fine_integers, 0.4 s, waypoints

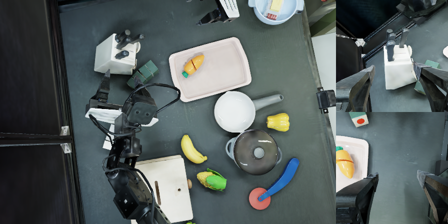R 32 -278 106, 61 8 -79, 20 -98 6, 60. L 233 -112 177, -11 -95 -30, -84 25 -49, 60. Camera 152 42 776, -2 -10 -99, -99 15 0
3161,-27756,10566,-29421,-3210,-10201,5980,23273,-11248,17698,9357,-18961,13058,5980

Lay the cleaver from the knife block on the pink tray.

3175,-27750,10559,-29427,-3211,-10199,5980,23482,-11488,19410,9149,-18797,13372,5980
